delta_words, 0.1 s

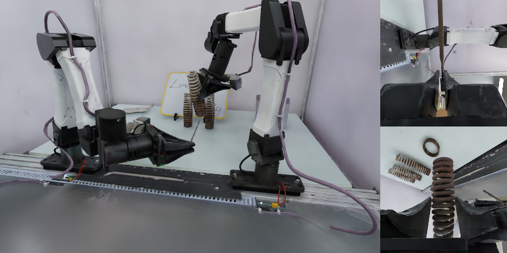R 29 186 796, -32 95 3, 43 17 -89, 48. L -4 248 518, 88 3 48, 7 -100 -6, 4. Camera 403, 0 36 93, 100 0 0

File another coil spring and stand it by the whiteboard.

R left 14 up 33 near 7 tipnear 7 cw 5 tipleft 9 close 44 L right 14 down 2 away 41 ccw 6 close 4
